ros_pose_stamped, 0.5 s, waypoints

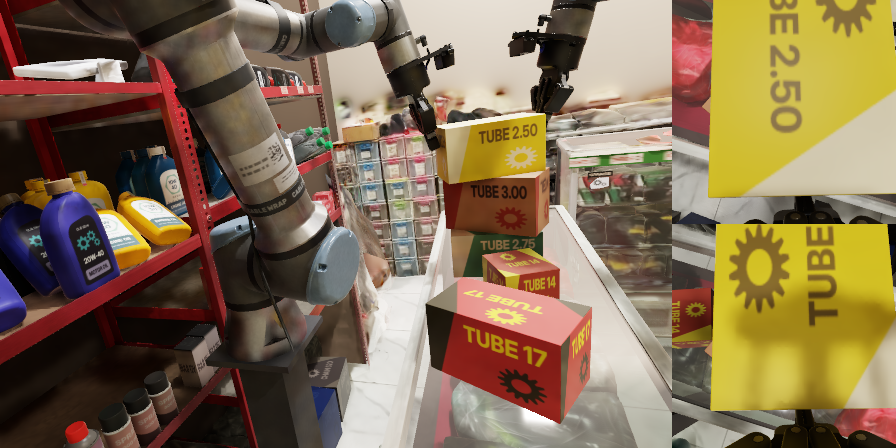R 380 -115 300, -8 26 -96, 95 30 0, 0. L 314 95 298, 8 -26 -96, -95 -31 0, 0. Camera -561 1 405, 89 35 -28, 32 -94 -15
right_pose: {position: {x: 0.3804, y: -0.1147, z: 0.2998}, orientation: {x: -0.586, y: -0.798, z: -0.085, w: 0.111}}
right_gripper: {position: 0.0000}
left_pose: {position: {x: 0.3137, y: 0.0953, z: 0.2980}, orientation: {x: 0.801, y: -0.583, z: 0.111, w: 0.082}}
left_gripper: {position: 0.0000}

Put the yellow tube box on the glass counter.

right_pose: {position: {x: 0.3798, y: -0.1128, z: 0.3118}, orientation: {x: -0.584, y: -0.799, z: -0.084, w: 0.112}}
left_pose: {position: {x: 0.3143, y: 0.0934, z: 0.3100}, orientation: {x: 0.799, y: -0.585, z: 0.111, w: 0.084}}
left_gripper: {position: 0.0003}
